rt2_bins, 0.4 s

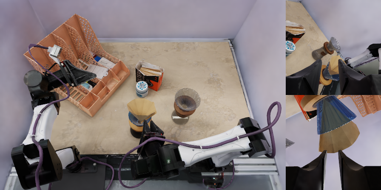R 106 -17 239, 81 29 -52, -6 91 41, 22. L 279 197 326, 47 -88 6, -57 -25 78, 34. Camera -165 6 966, 48 0 -88, 0 -100 0

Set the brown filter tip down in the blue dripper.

0 123 129 132 133 129 128 194 128 128 128 128 128 128 159
